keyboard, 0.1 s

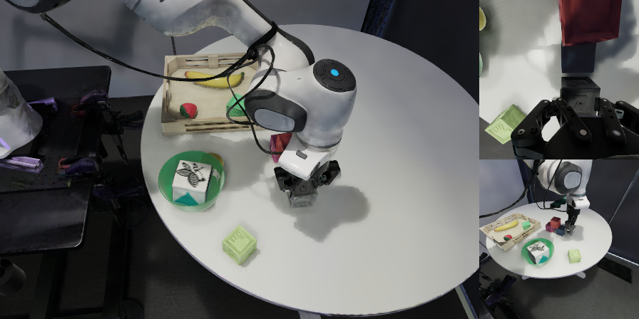R 147 721 442, -1 100 1, 99 0 15, 48. Camera 783, 1 80 59, 100 -1 0

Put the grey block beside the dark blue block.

> f4 w1 x40
